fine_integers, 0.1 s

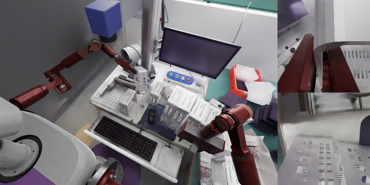R 321 -418 126, -1 2 -100, 7 100 2, 92. L 622 53 164, 18 -70 -69, -62 -63 48, 3. Camera 75 -249 789, 52 25 -81, 44 -90 0
32068,-41800,12630,-1088,-31285,-347,9200,62249,5308,16360,22894,-7076,5420,298

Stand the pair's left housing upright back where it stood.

32066,-41800,12630,-1087,-31285,-347,9200,62845,4146,16023,22325,-9040,6313,0
